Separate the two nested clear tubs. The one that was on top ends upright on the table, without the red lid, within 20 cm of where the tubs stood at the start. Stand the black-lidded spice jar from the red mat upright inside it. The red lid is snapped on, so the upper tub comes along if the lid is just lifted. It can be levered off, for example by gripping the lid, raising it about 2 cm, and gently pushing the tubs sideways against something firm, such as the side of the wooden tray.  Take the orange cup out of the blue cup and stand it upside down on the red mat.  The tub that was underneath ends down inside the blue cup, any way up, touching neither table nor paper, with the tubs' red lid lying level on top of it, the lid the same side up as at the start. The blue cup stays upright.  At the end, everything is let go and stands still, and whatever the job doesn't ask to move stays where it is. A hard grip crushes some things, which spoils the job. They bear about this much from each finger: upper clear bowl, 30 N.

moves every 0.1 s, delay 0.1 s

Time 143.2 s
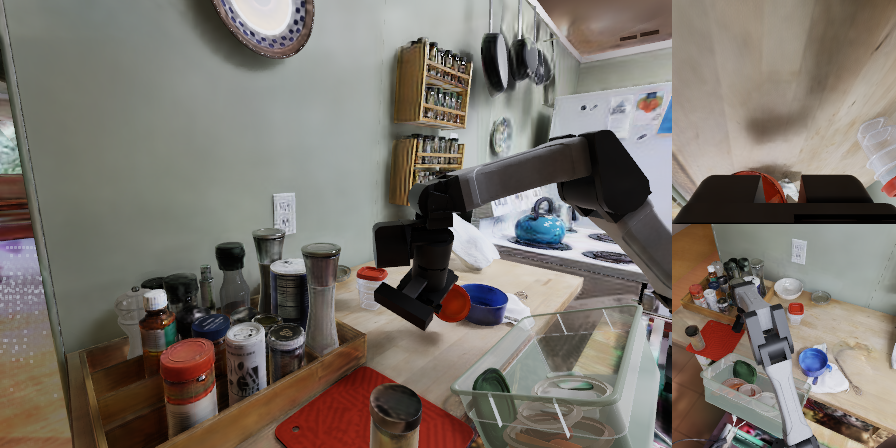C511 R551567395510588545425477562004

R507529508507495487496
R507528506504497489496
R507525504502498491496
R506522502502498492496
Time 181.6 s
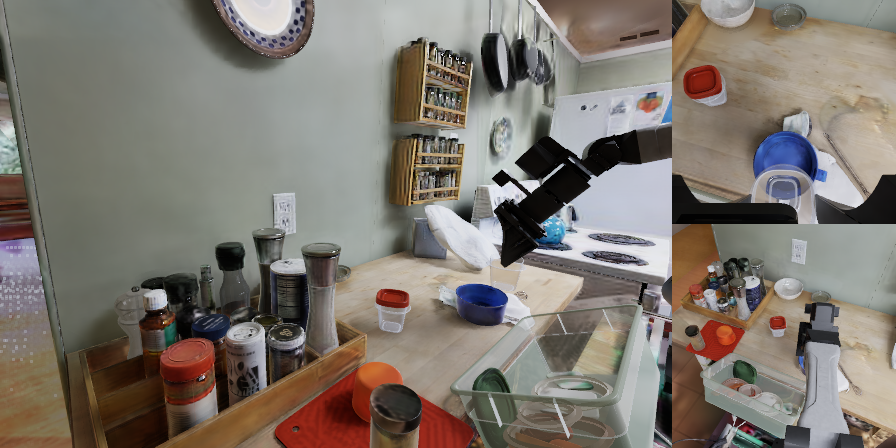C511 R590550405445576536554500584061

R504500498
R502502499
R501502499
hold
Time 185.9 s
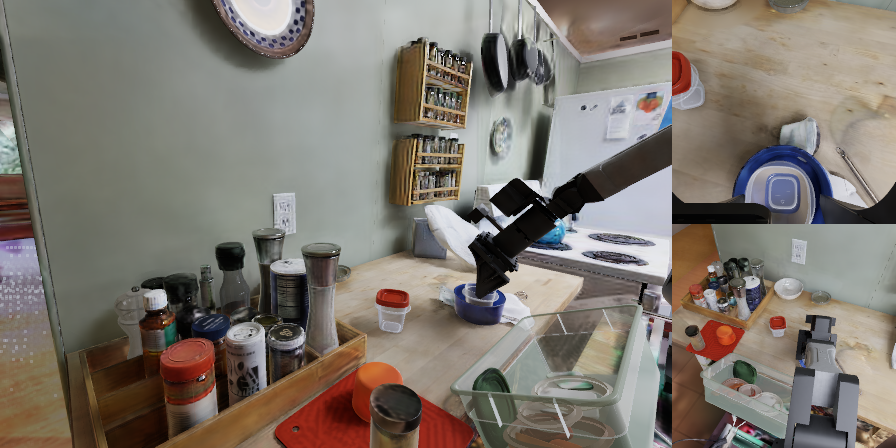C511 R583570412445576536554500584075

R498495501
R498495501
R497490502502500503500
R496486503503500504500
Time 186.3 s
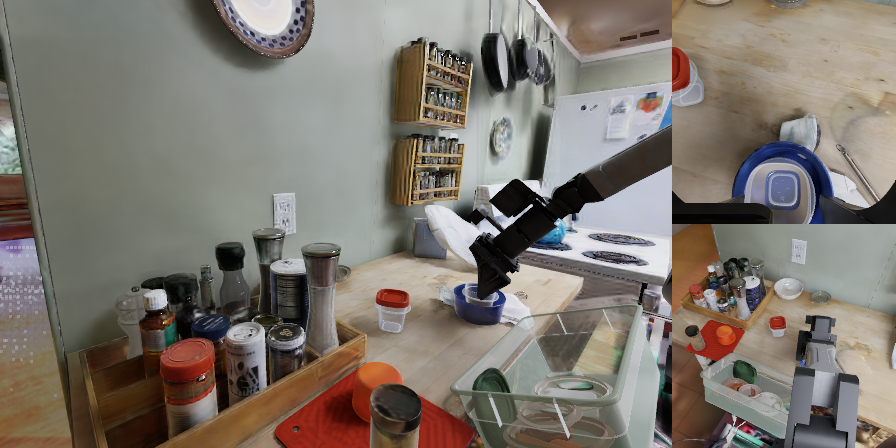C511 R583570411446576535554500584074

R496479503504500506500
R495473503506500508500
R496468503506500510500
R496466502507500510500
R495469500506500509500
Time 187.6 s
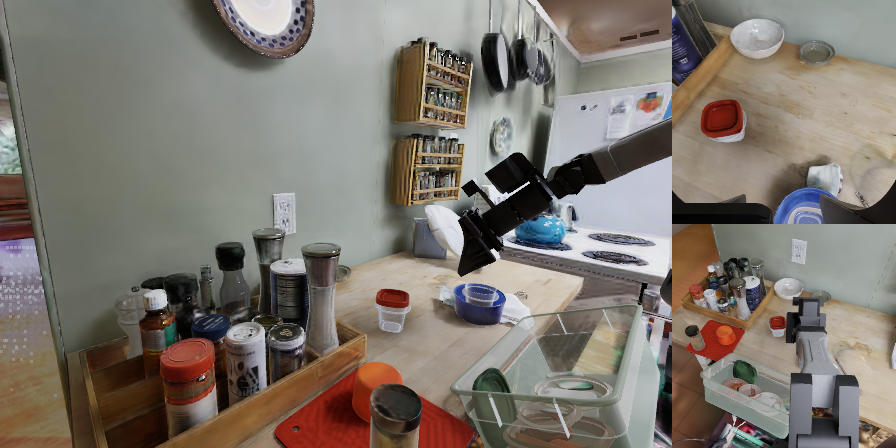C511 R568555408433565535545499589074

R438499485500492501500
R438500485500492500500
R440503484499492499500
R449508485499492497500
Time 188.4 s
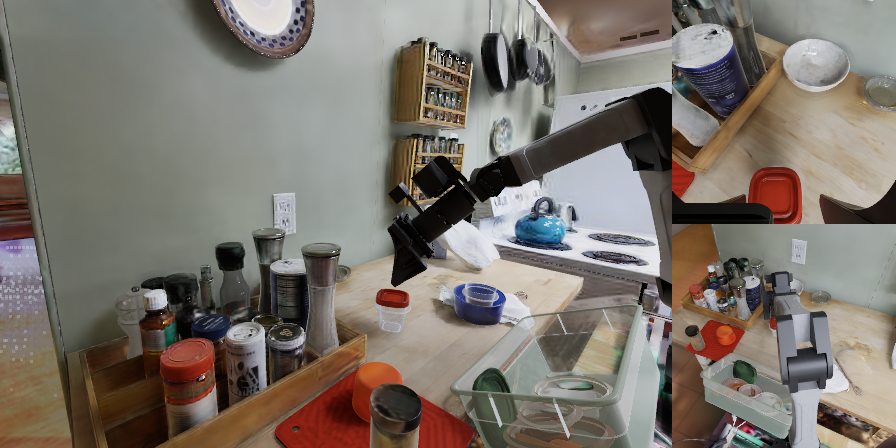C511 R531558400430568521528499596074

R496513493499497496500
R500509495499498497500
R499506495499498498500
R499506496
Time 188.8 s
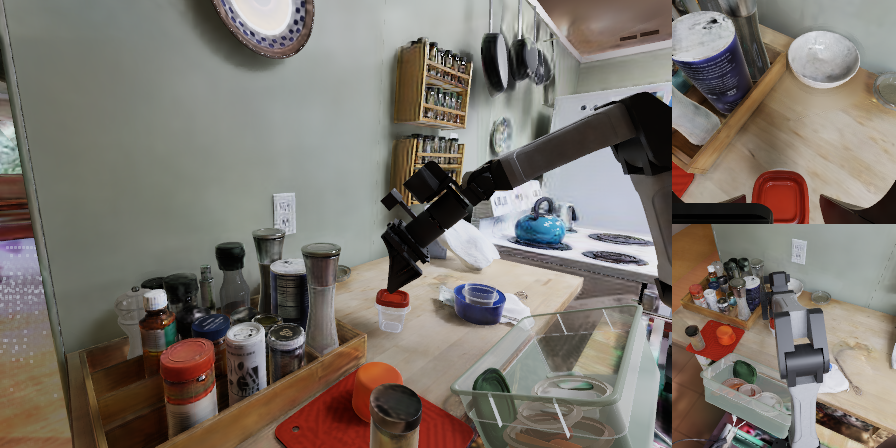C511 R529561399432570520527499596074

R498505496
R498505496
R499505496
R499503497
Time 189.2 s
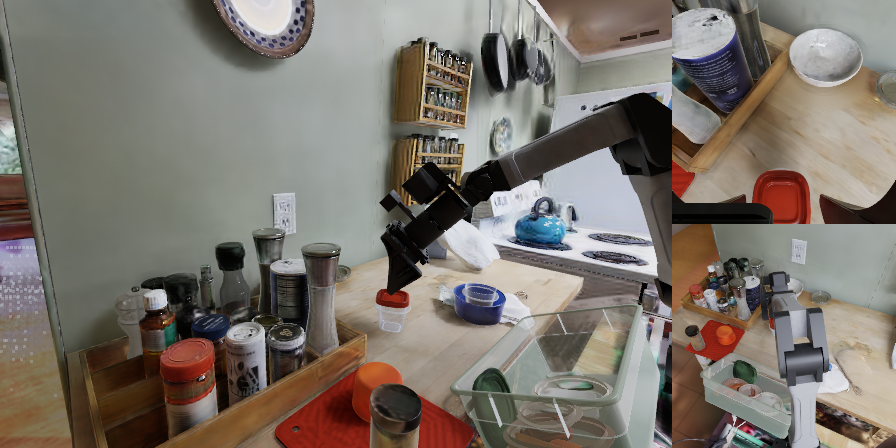C511 R529562399432571519526499596074

R499501498
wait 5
R500500501
R501502502
R501505503500500499500
R502509503500500498500
R502514503500500497500
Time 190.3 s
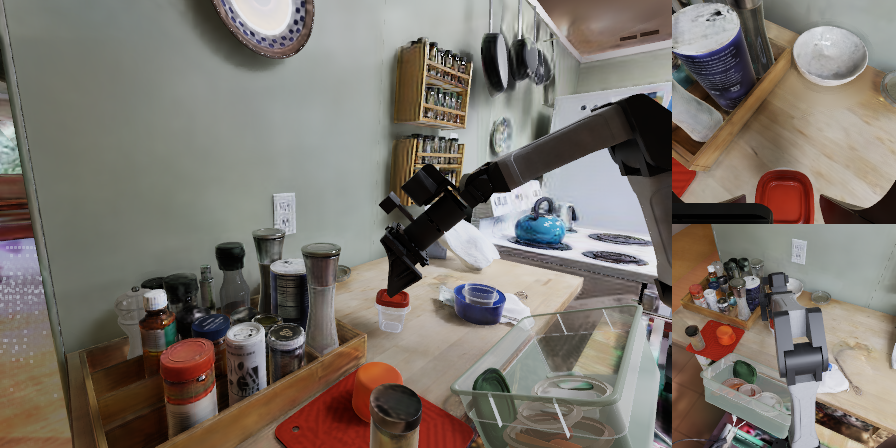C511 R529563398433572518525499597074

R502516502499501497500
R502515502499501497500
R502514502499501497500
R502510502
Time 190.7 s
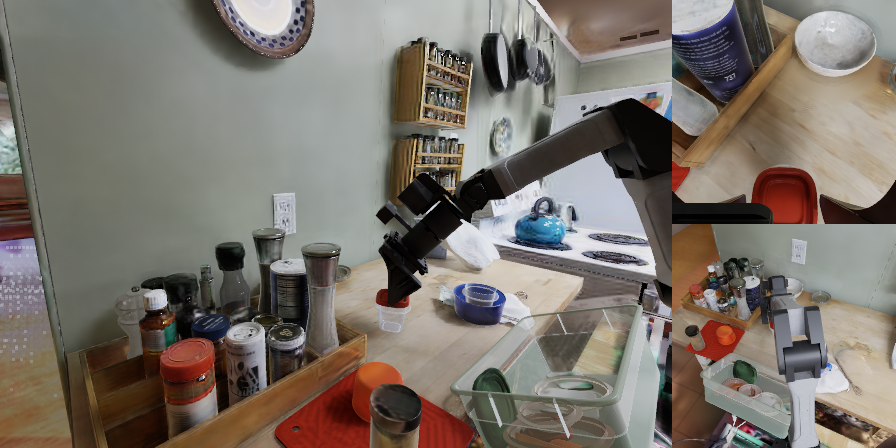C511 R529567398435574517525499597074

R501507502
R501503502
R501502503
R501501503
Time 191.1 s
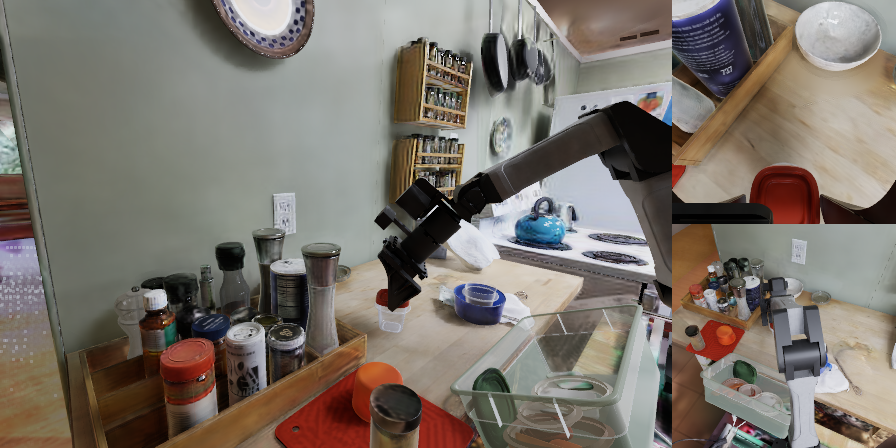C511 R530569398436575517525499597074

R501501503
R501501502
R501501502
R501501501500501500492
R500501501500501500492
R500501501500500500489
R500501501500500500491
R500501500500500500492
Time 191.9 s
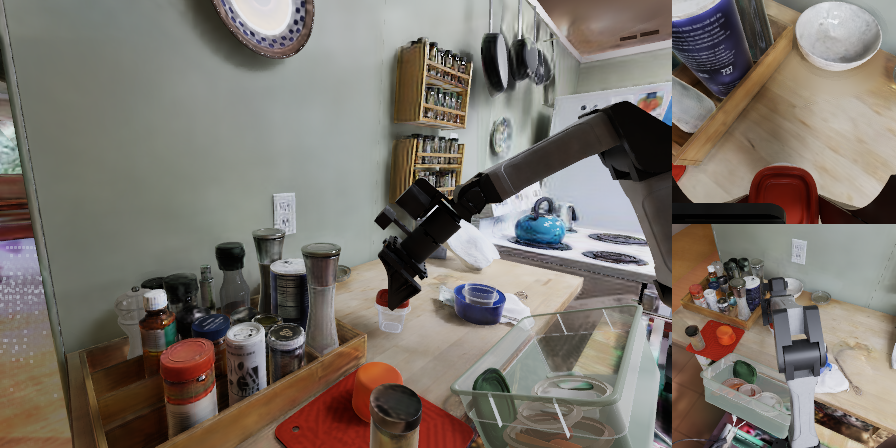C511 R530569398436575517524499597067

R500501501500500500492
R500501501500500500492
R500501500500500500492
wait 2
R500497501
R500493501501500502490
R499490501500501502490
R498486501500502503490
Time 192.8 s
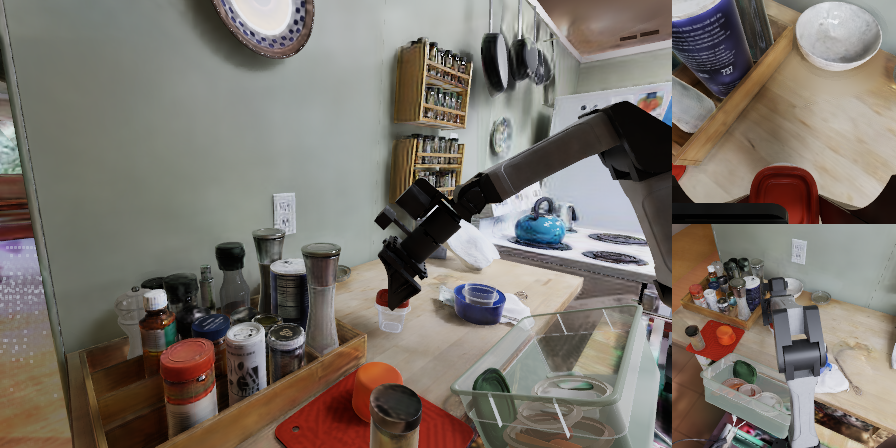C511 R530569398436575517524499597066

R492481500496508505490
R486476499493513507490
R475475498486523510490
R468477499481531511490
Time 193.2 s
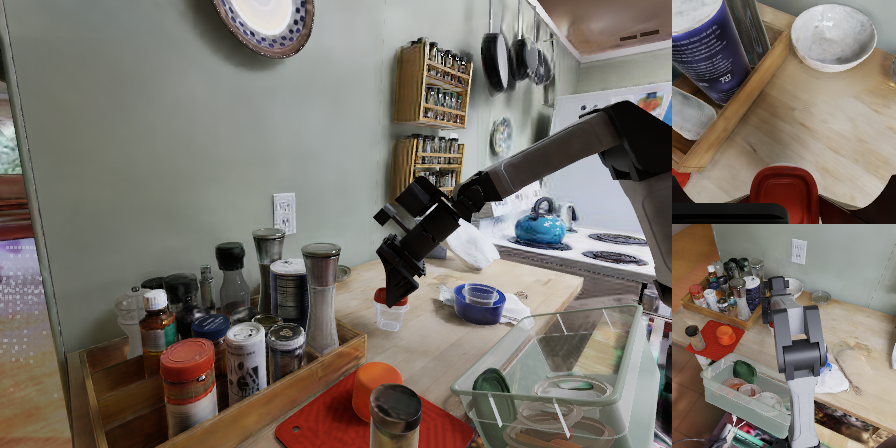C511 R529568397436575517528503596066

R466487498478536512490
R470497495476537511490
R476502489478532509490
R477501487482527509490
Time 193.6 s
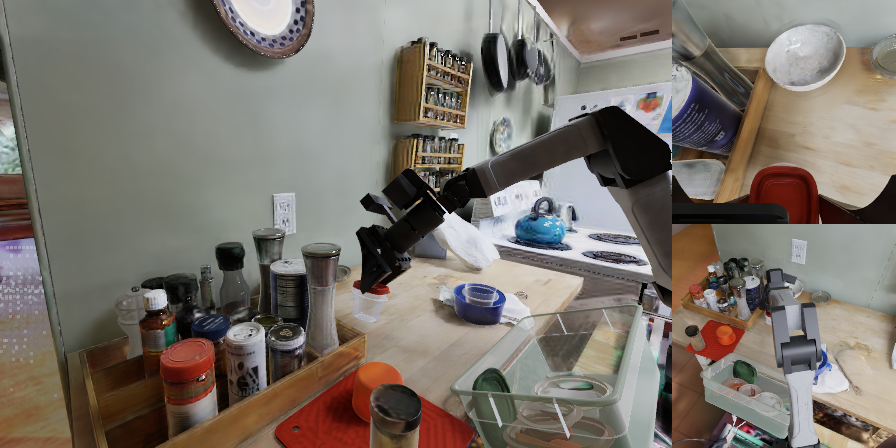C511 R517564398433570525557526578066

R482497486488518508490
R485494487493511506490
R488491490497506505490
R489491493499503504490
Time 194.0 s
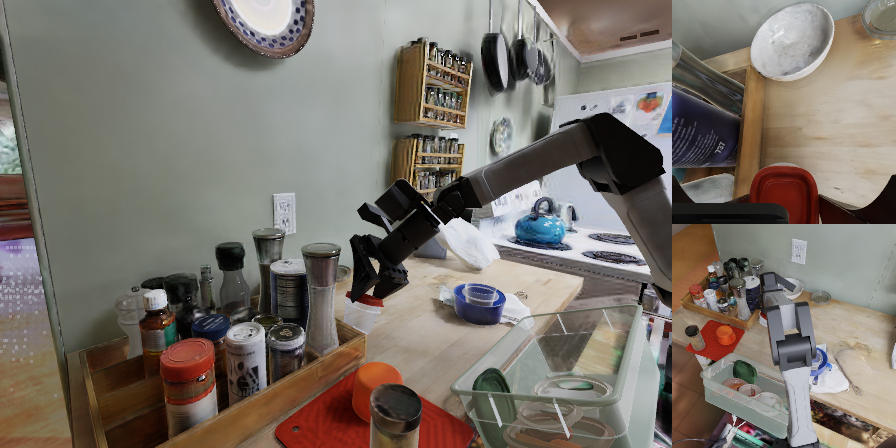C511 R514568393436571528568536564066

R491490496499502504490
R492490498500502504490
R492489499500502504490
R492489499500502504490
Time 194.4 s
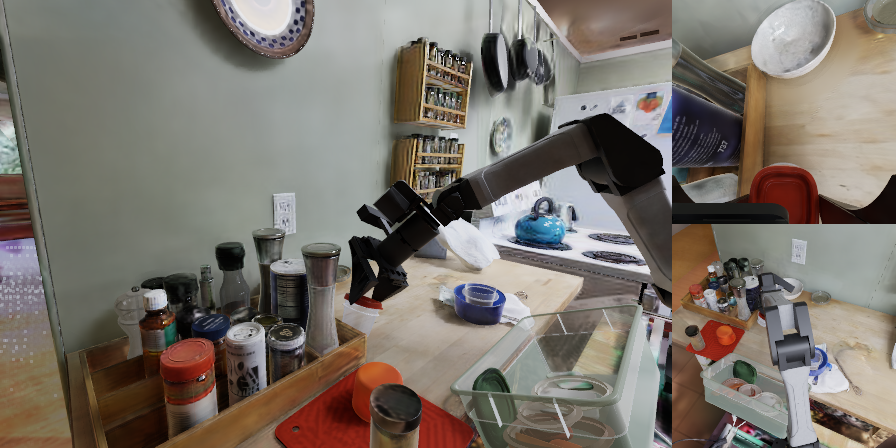C511 R513568392436571528568537563066

R493490499500501503490
R493490499501501503490
R494491499
R496493499
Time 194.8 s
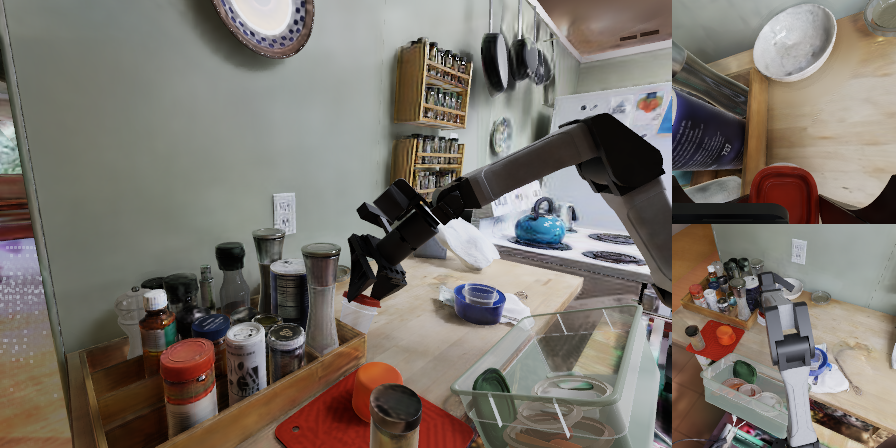C511 R512567392435570528568538562066

R498496499
R499498501
hold
hold
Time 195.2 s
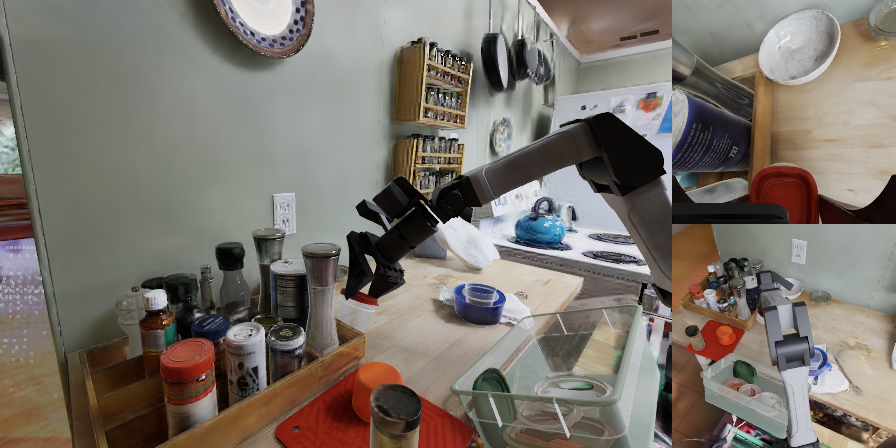C511 R511566392434569529568539562066

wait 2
R501500498
R501500496
R500500493500499500490
R500500489499498500490
R499501484499497500490
R499501481499496499490
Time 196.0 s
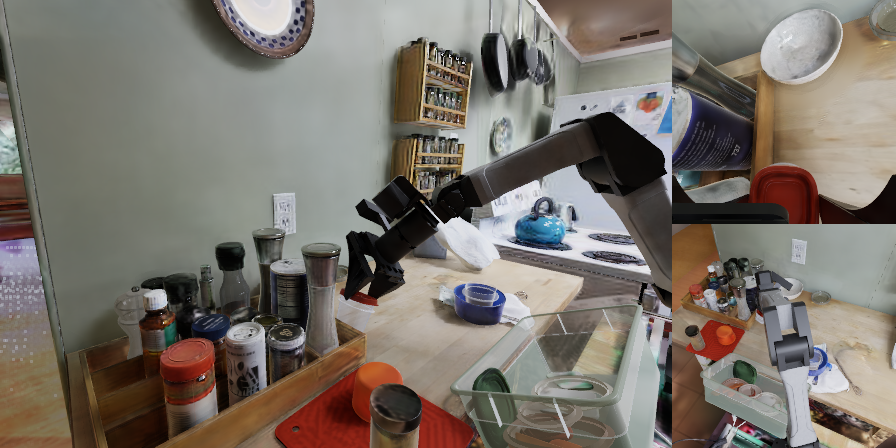C511 R511566391434569529567539563066

R499501479499496499490
R499501478499495499490
R499501477499495500490
R498501474498494500490
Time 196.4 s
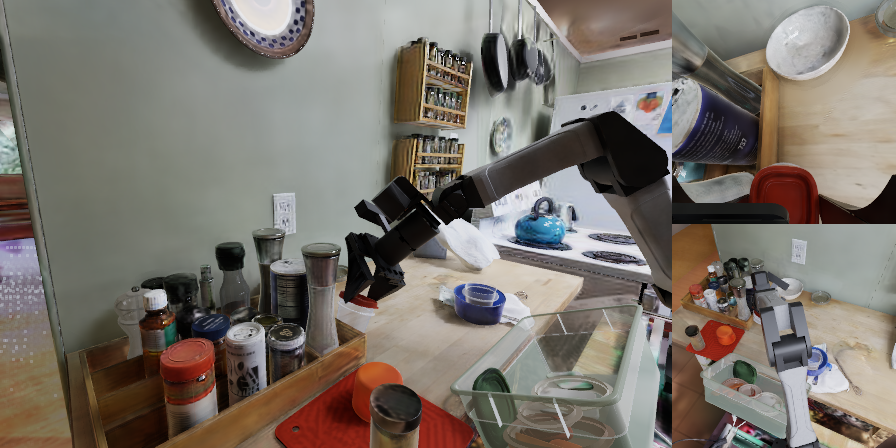C511 R511566388434569530567538564065

R498501473497493500490
R498500472496493500490
R498500474496493500490
R499499479496494500490
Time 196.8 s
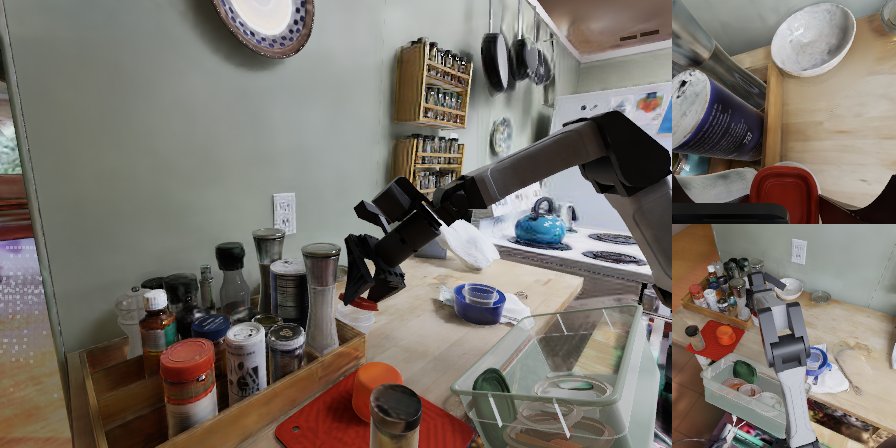C511 R510566386434569529567537565065

R499497487496495501490
R500494489496495501490
R500489492496496502490
R500484495497497503490
R500478499497497505490
R501471503497498506490
R505466503499497504490
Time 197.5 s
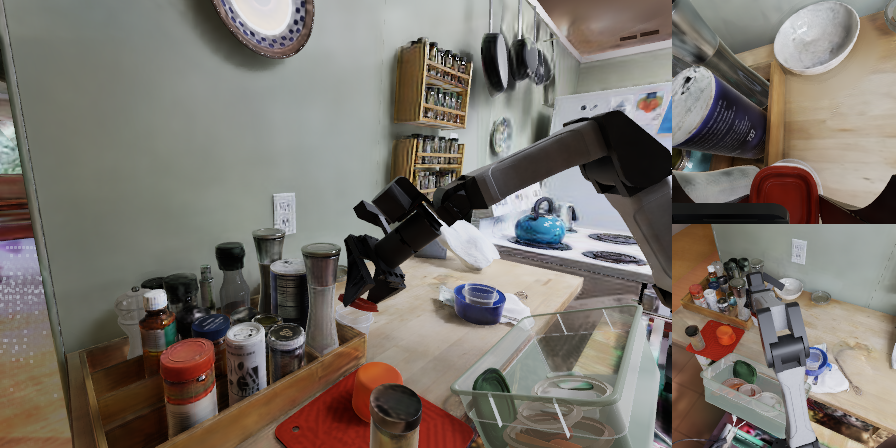C511 R510566385433569529566537565065

R509461504502496503490
R519460500508493497490
R528464496513490491490
R537474495518487484490
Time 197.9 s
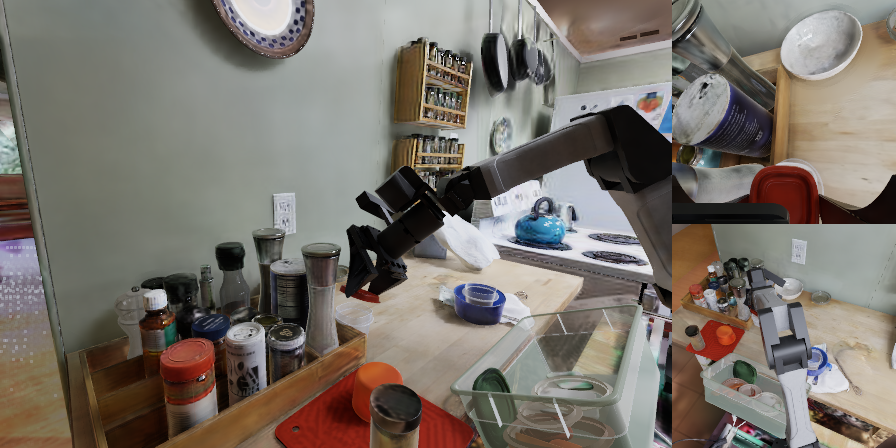C511 R511561385432568527564537567065

R544484495521485479490
R544495495520485479490
R543501499519486480490
R535502505514489486490
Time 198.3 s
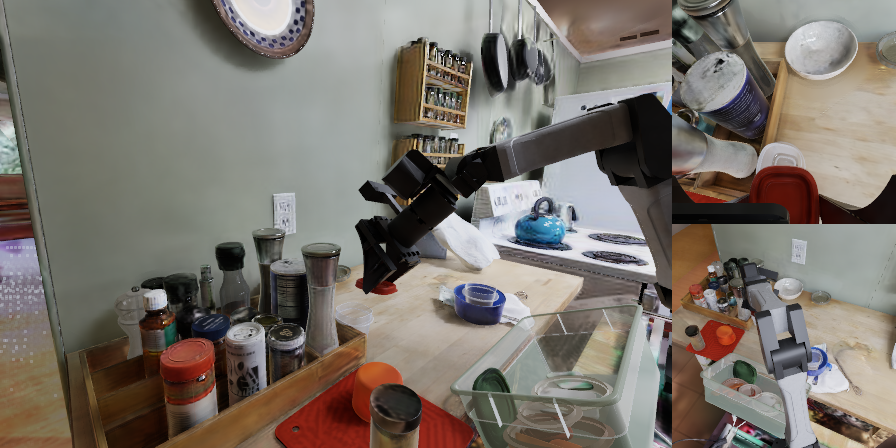C511 R518557383438572531559517579065

R529503509510492489490
R523501507507495492490
R518498504504496495490
R515497502503498496490
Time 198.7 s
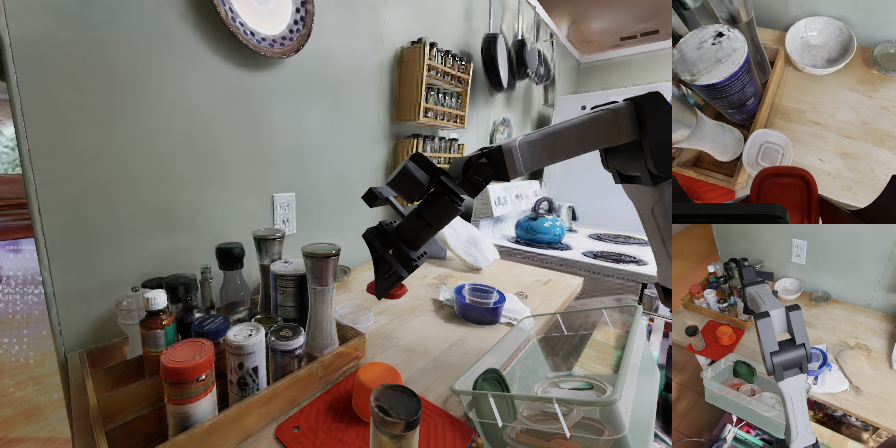C511 R524558384443575533553503585065

R515497502502498497490
R514495501502499498490
R514495502501499498490
R510494501
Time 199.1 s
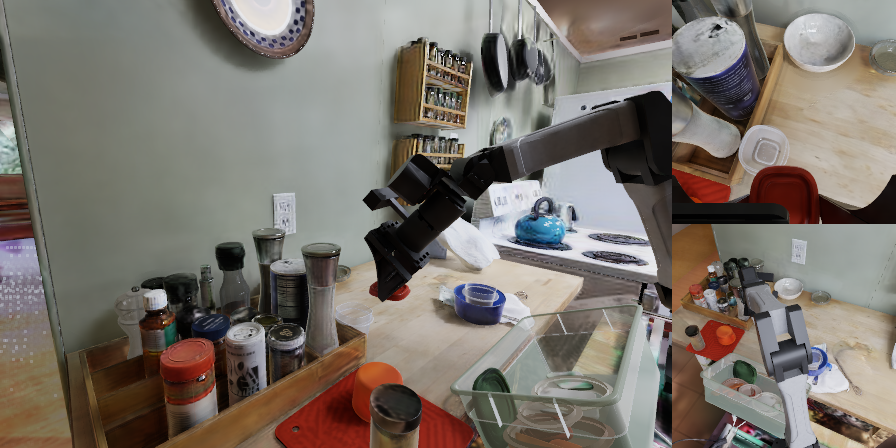C511 R525559384444575534552500585065

R505495501
R503499500
R503503500
R503505500
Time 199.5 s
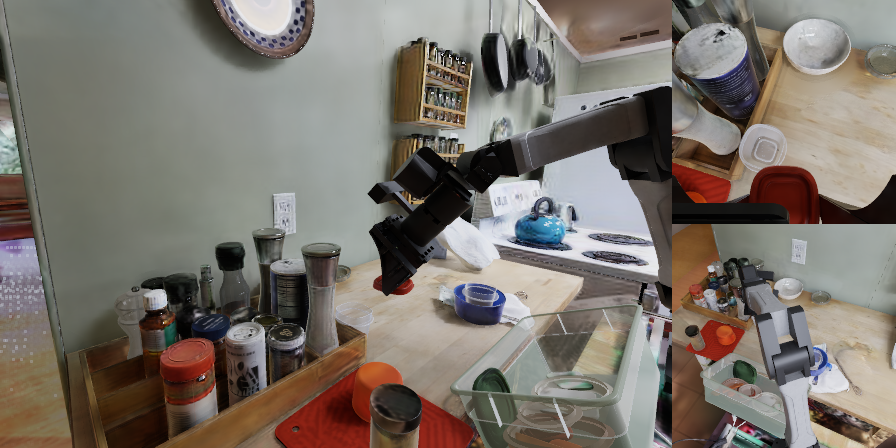C511 R527556384443575534551500586065

R502504500
hold
hold
hold
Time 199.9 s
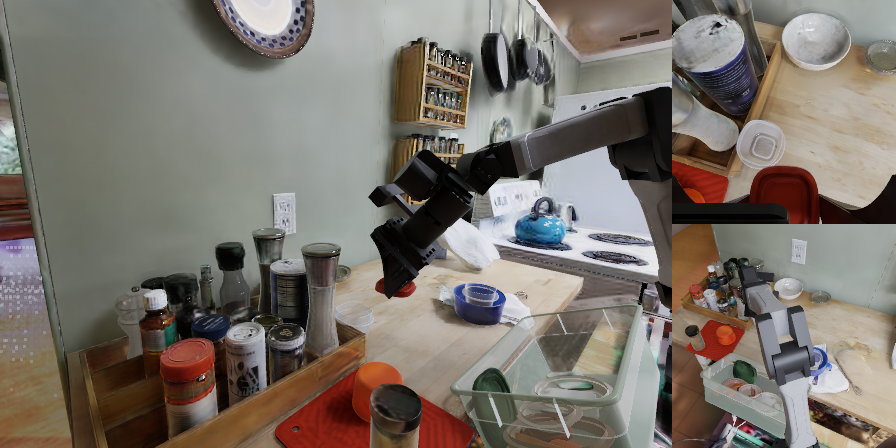C511 R528557384444576534551499586065

R503491501500500502490
R508483503500500504490
R519480506500500505490
R527478510501500506490
R536484514501501506490
R541490517500501506490
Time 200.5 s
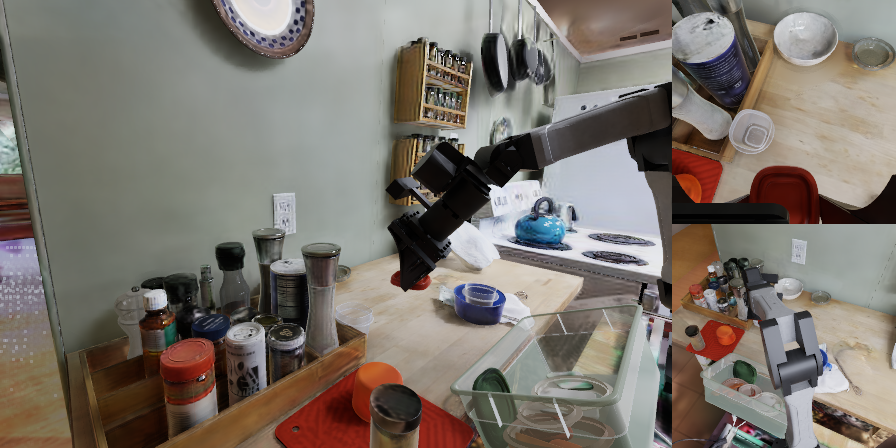C511 R535554385444575534551499586065

R545496518500500505490
R546498518500500505490
R546497518501499505490
R545495517501499505490
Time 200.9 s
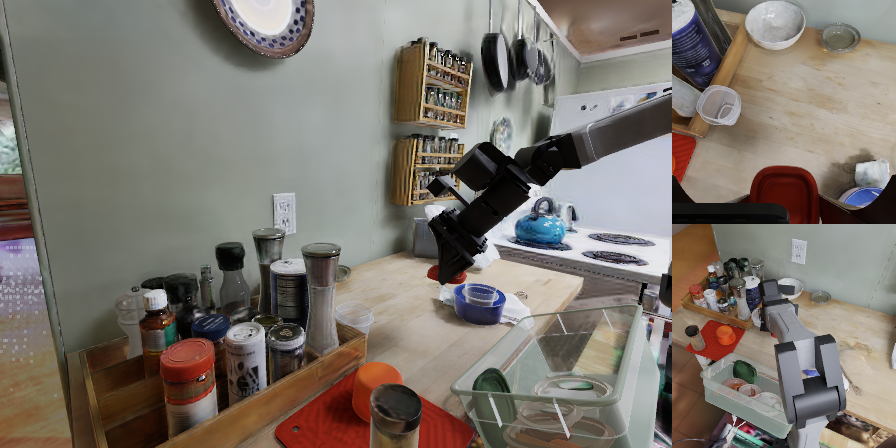C511 R554554391445575536554499584065

R546495518501498505490
R547496518501498504490
R548502517500498502490
R549507516
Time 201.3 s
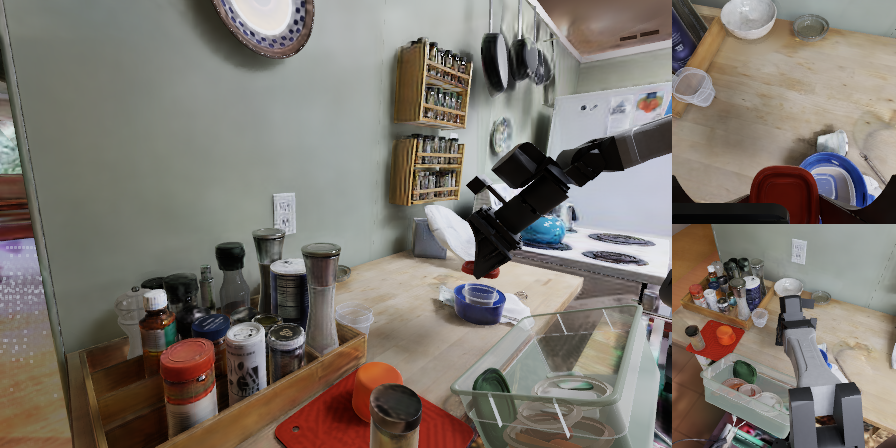C511 R575553398443573538556500583065

R545513513499497498490
R541517510498496496490
R528515505498495496490
R519513502497495496490
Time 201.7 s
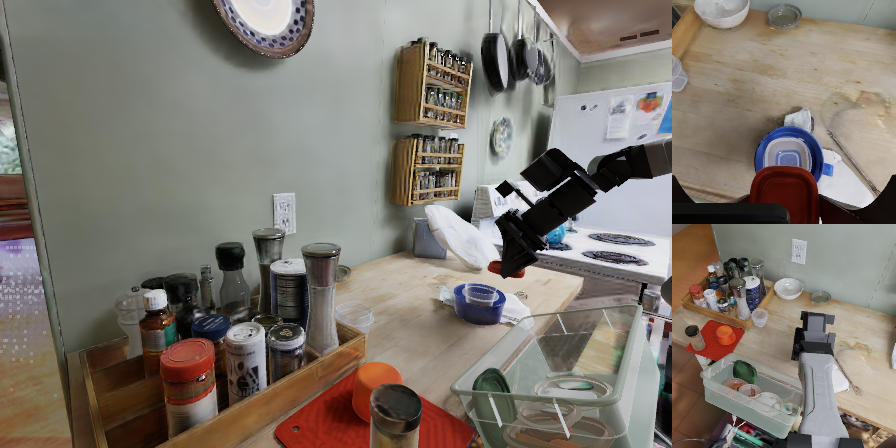C511 R591556404445573540558499581065

R509509498498495497490
R502505497498496499490
R500503497498497499490
R500503498
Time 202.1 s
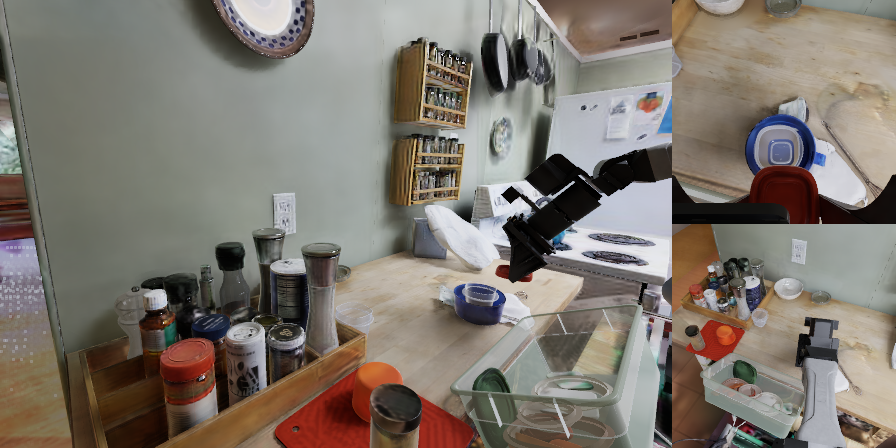C511 R595558404446575538556498583065

R500503499
R499502499
R499502499
R499502500
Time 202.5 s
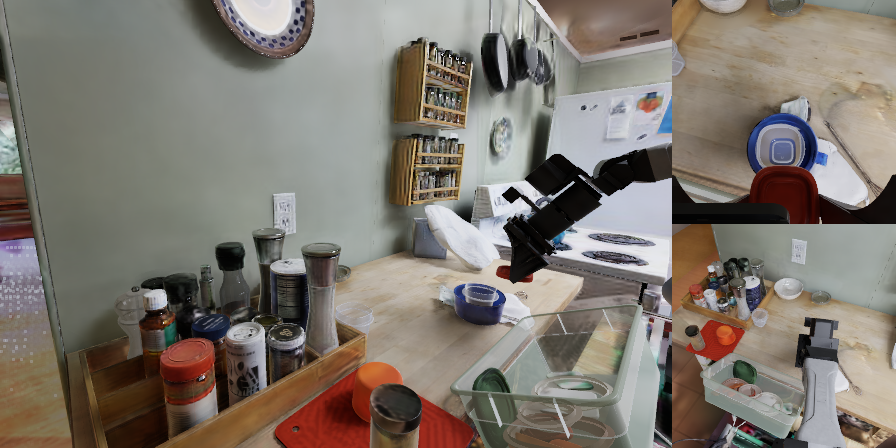C511 R595558404445575537555499584065

hold
hold
hold
hold
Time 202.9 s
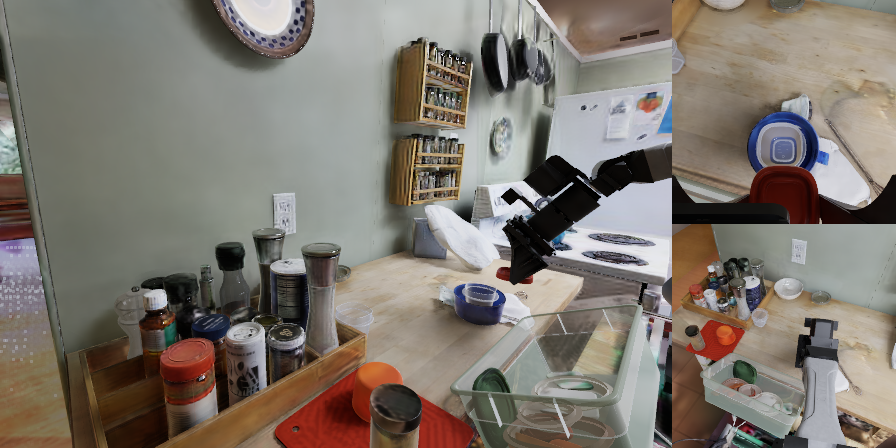C511 R595559404446576536554500584065

hold
hold
hold
R499498501
R499498501
R499498501
R499498501
R499498501
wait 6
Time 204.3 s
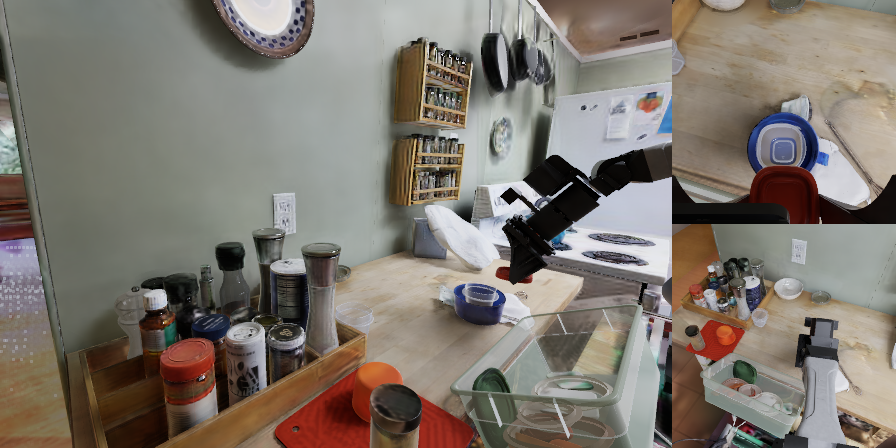C511 R594558404446576536554500584065

hold
R498500501501500501490
R495501502
R488501506502501503490
R481502510502502504490
R472500515504502506490
R466498518505503508490
R465496518505504509490
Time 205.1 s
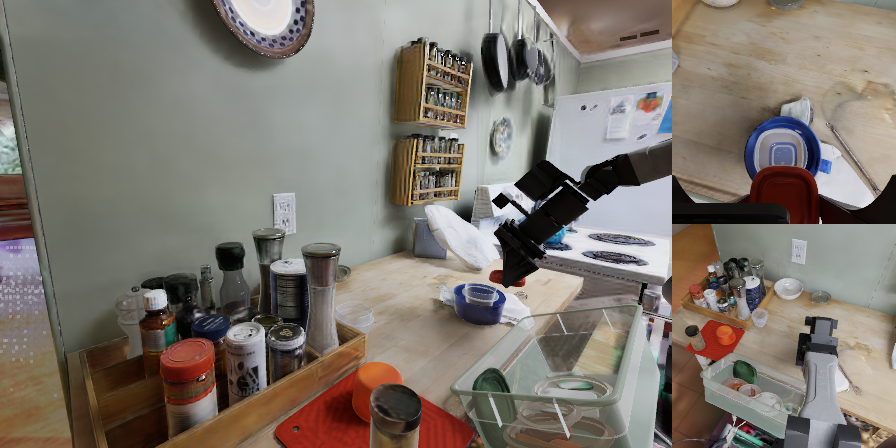C511 R591561406446577536555499584065

R466494516505504510490
R473494512504503509490
R479496509504502507490
R485498506503502505490
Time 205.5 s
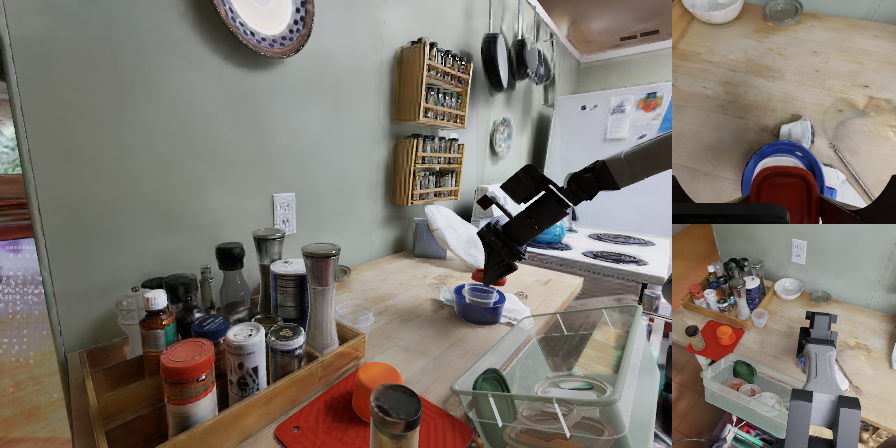C511 R584562410444573539557500582065

R489500503502501503490
R491502501500501502490
R493504500500501501490
R493506500499501500490
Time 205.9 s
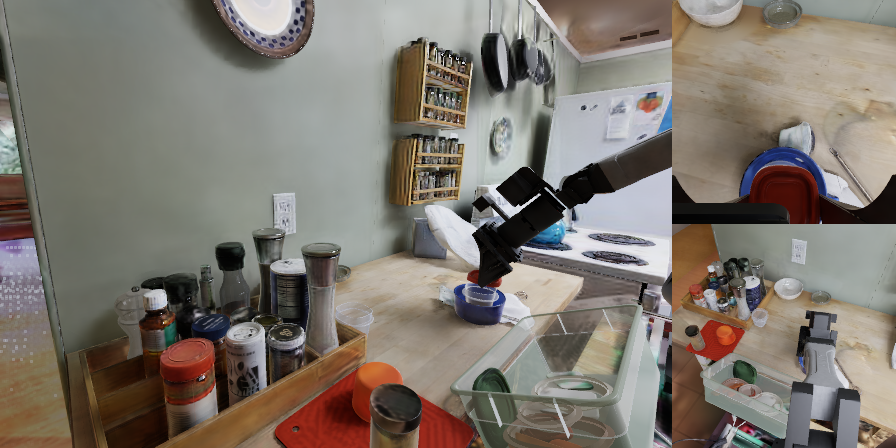C511 R583564411444573539557499582065

R494507500499501499490
R494507500
R495506499500501500490
R495504499
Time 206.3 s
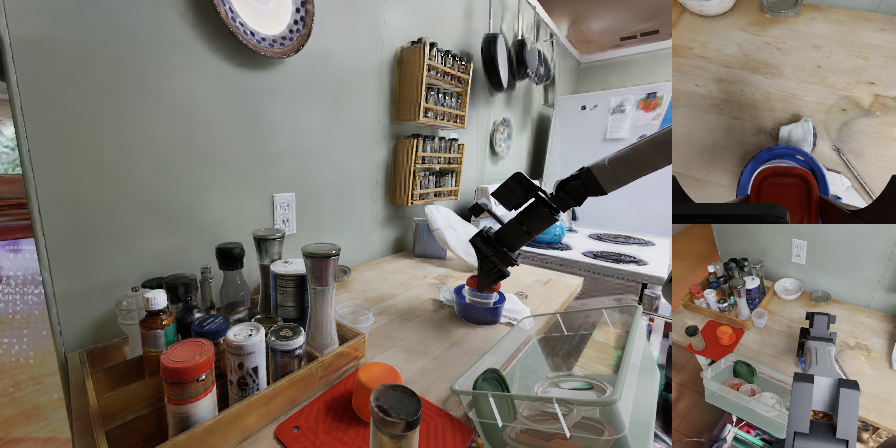C511 R583566411446575538557499582065

R496504499
R497504499
R498504499
R498504499
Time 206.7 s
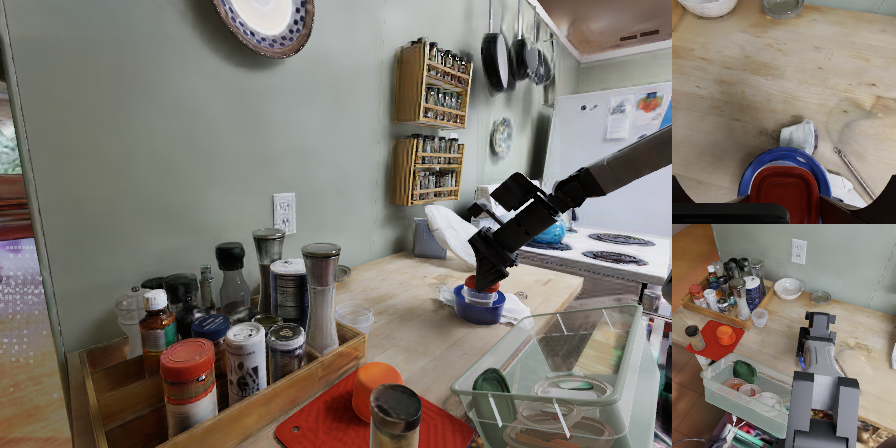C511 R582567411446575538557500582065

R498504499
R498504499
R499504499
R501503499
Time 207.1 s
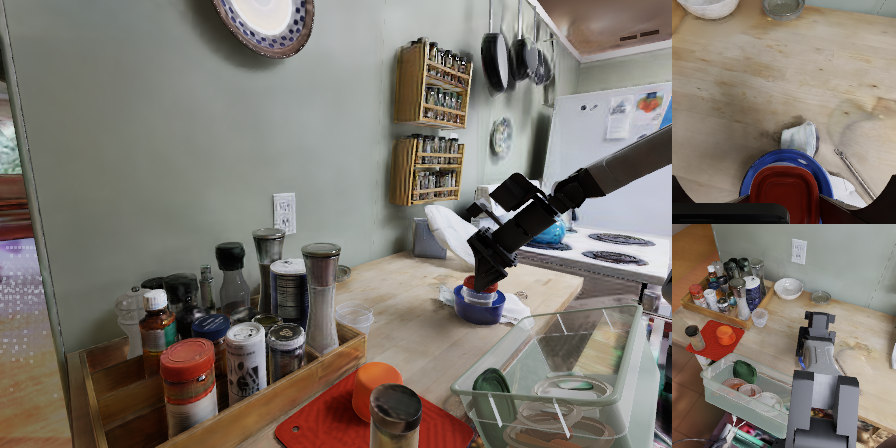C511 R581567411445574538557500582065

R502503499
R503504498
R503504498
R503504498
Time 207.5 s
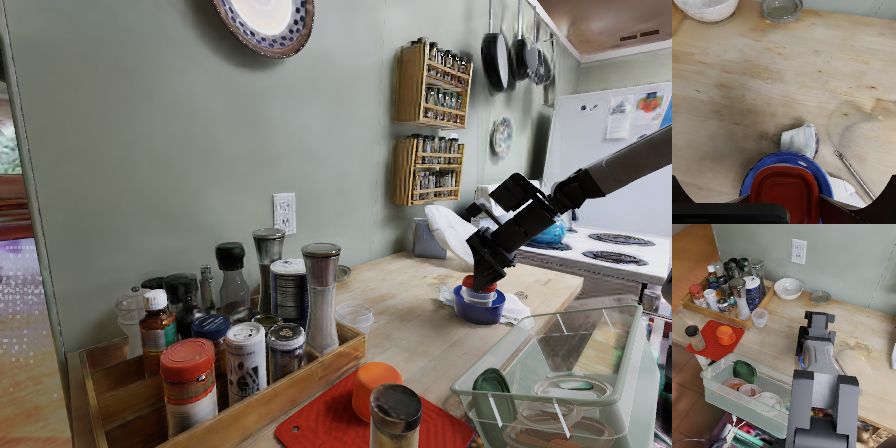C511 R581567412445574540558500581065

R504503498
R504503498
R504503498
R504503498
R504502498
R504500497
R504500497
R504500498
R504500498498500498514
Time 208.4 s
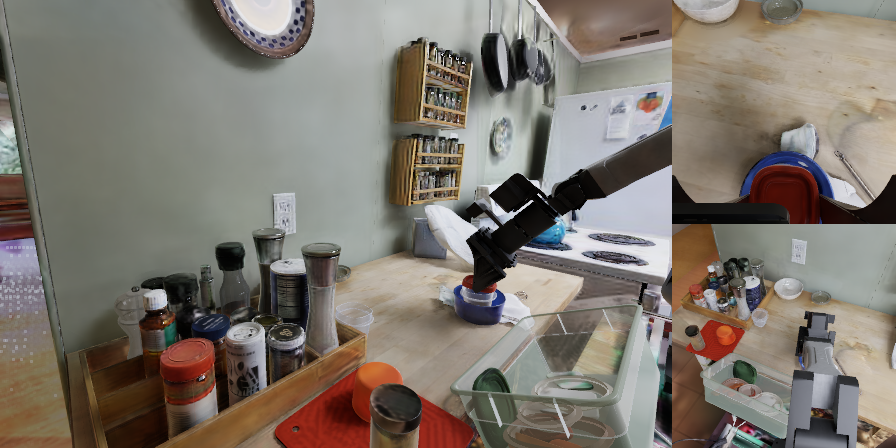C511 R581567412445573540558500581065

R503500498498500498510
R503500497498499498508
R500498498
R500498499
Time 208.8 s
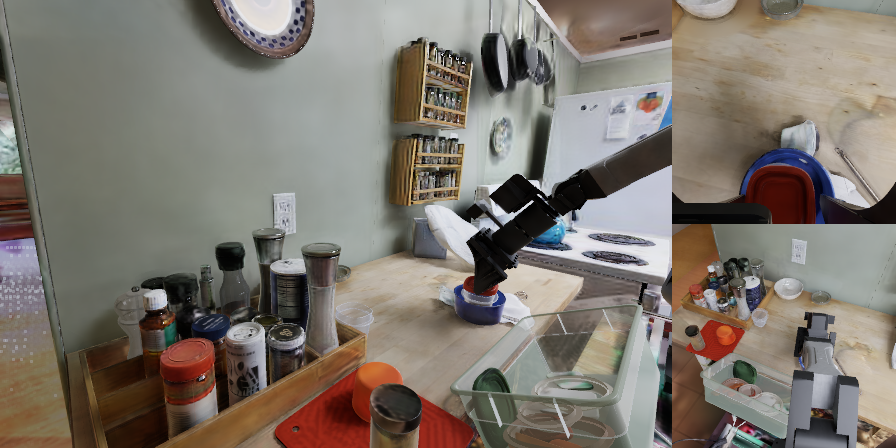C511 R581567411446575539558500581075

R500497499
R500497500
R500497501
R499492502502500501500
